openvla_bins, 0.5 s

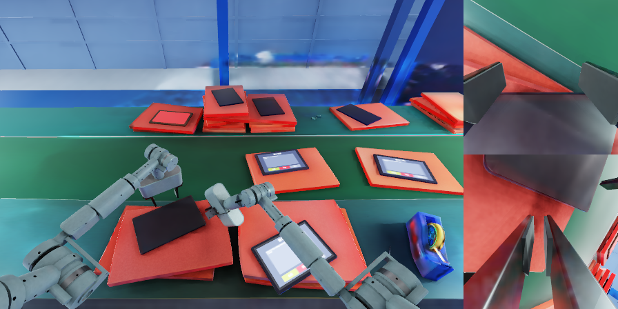R -87 223 890, -44 32 84, -55 -83 3, 10. L -277 184 928, -9 63 77, 87 -33 37, 85. Base. Camera 807, -1 -77 -64

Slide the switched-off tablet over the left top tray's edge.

128 128 128 128 128 128 28 127 131 131 128 128 128 249 128 128 128
